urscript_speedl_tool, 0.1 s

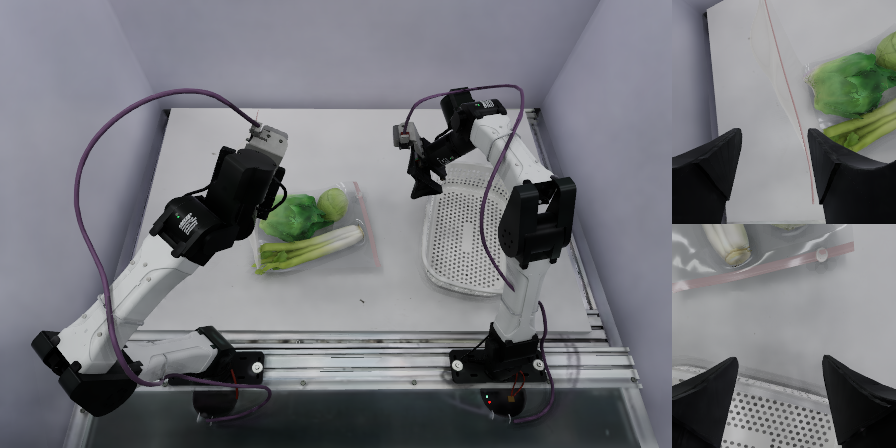R 181 817 591, -68 73 -3, -1 2 100, 69. L -169 644 456, -6 48 87, 92 37 -14, 55. Camera 972, 0 86 50, 100 0 0

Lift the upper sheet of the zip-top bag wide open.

speedl(in_tool([0.000, 0.000, 0.000, 0.00, 0.00, 0.00]), a=5) # right
rq_move(43) # right
speedl(in_tool([-0.006, -0.020, 0.000, -0.02, -0.04, -0.06]), a=5) # left
rq_move(85) # left
